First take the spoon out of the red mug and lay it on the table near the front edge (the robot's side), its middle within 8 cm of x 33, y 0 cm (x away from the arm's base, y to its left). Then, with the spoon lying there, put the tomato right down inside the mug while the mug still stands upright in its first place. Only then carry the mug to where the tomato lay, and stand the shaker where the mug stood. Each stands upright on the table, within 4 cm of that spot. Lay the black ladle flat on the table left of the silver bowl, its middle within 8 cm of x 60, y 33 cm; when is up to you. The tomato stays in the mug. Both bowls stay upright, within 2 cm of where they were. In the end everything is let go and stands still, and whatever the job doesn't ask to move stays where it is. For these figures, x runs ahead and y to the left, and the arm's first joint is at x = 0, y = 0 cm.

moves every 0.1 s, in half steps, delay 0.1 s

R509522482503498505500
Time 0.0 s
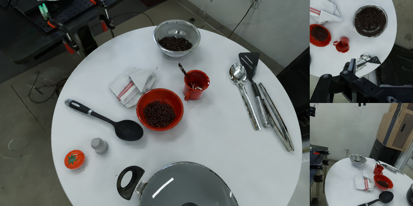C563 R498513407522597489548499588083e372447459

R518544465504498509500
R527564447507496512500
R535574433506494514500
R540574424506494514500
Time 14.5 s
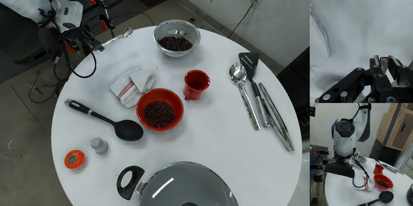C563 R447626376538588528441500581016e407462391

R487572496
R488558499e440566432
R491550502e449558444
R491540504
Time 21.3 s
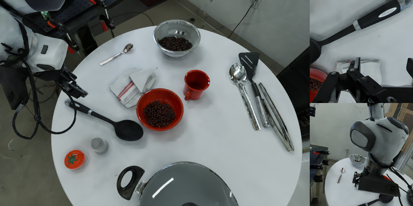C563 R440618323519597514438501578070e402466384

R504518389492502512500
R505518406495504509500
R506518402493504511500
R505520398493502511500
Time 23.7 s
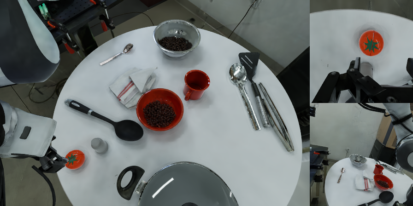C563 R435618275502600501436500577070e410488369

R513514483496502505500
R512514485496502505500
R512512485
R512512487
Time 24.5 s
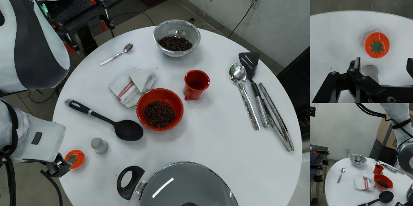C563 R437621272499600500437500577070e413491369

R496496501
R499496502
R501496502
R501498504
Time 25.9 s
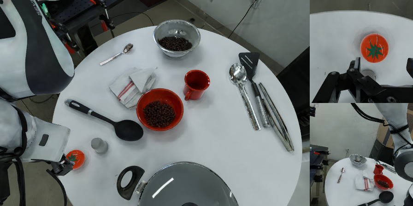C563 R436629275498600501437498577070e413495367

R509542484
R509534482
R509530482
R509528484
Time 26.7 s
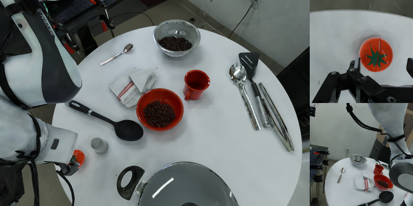C563 R436636274498600501437498577070e414500365

R508524486
R508518486
R508514486
R508510486
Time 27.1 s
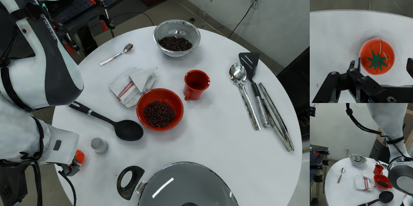C563 R436637274498600501437498577070e414502365

R508510488
R507510489
R504508493
R501506496
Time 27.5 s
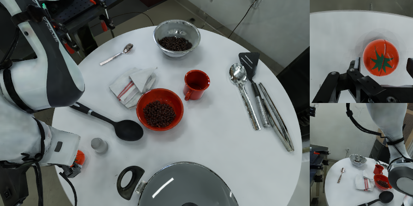C563 R437639273499600500437499577070e414503364

hold
hold
hold
R501496502
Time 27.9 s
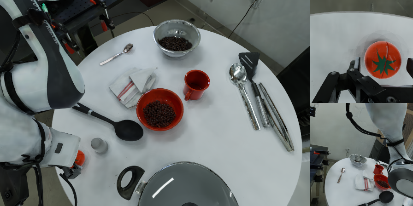C563 R437639272500600500437500578070e414504364

R501498502
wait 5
R499498502500500500460
R499498502500500500460
R499498504500500500460
R499498502500500500460
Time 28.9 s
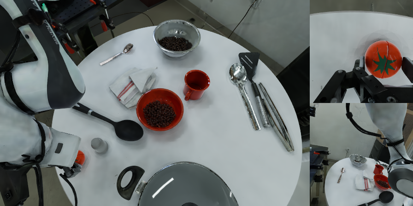C563 R437639272500600500437500578052e414504364

R499498504500500500460
R499498504500500500460
R499498504500500500460
hold
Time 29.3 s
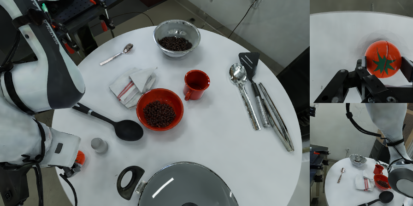C563 R437639272500600499437500578052e414504364

hold
hold
hold
hold
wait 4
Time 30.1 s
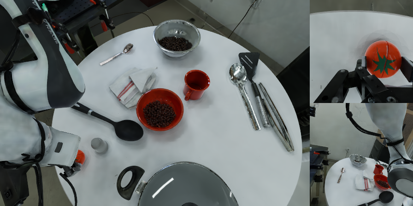C563 R437639273500600500437500578052e414503364

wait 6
R502474501
R502446501
R512404508502502501490
R520372518502506501490
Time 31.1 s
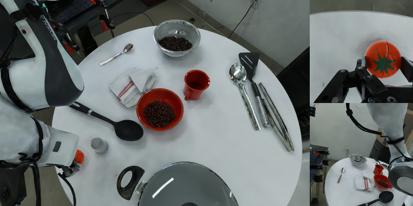C563 R438634272500600498437502577052e414499366

R539358540504510501490
R553358556506516502490
R564388569505518504490
R565420574505520504490
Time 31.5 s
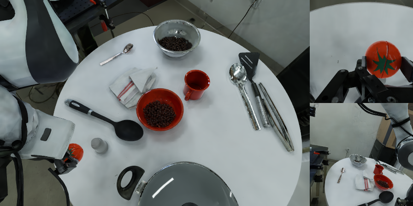C563 R446614275502600498440503580052e415487372

R563446573505520504490
R539472554505516504490
R538482550503518503490
R544488550503520503490
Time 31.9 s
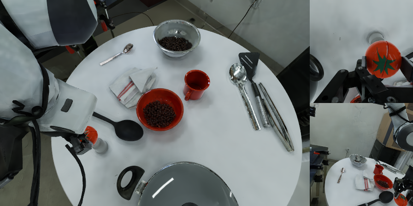C563 R456607284502600499445502584052e419479378

R558488553503522505490
R547488540501518504490
R553490540499518504490
R555494540499520502490
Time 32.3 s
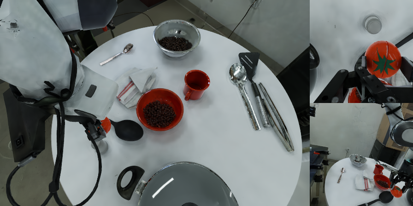C563 R465606291501600500452500588052e423477381

R564496545499522502490
R551496535499516502490
R554496536498516501490
R558496537498518501490
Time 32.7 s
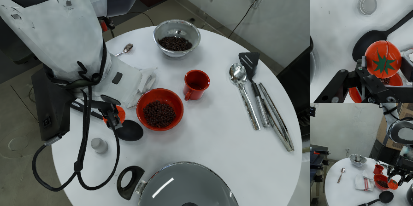C563 R474606298501600501458499591052e427475384

R566496541498522501490
R552496531498518501490
R556496532498518501490
R559498533498520501490
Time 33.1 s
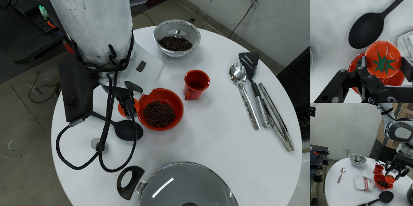C563 R484606305501600501465499594052e431475387

R568498539498522501490
R554498529498518501490
R559498533498518501490
R561498533498518501490
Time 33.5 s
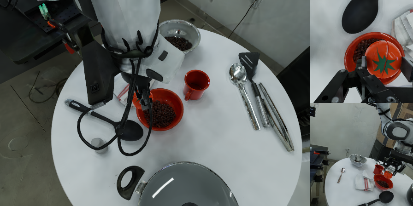C563 R493606312501600501472499596052e434475390

R570498538498520501490
R557498528498516501490
R561498527498518501490
R565498526498520501490
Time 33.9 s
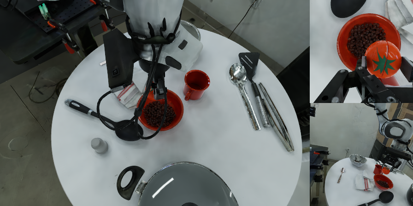C563 R502606319501600501478499598052e438475393

R574500531498522501490
R563500519497516503490
R569502521497516503490
R573506522497518503490e532528505
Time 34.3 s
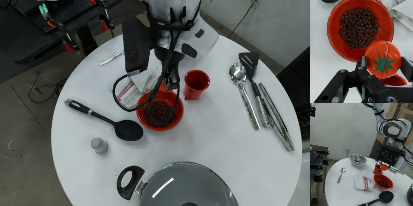C563 R511605326501600501486500599052e441475397

R581510529499522504490e536534504
R567512519499516504490
R571520520499516504490
R575524523499516504490
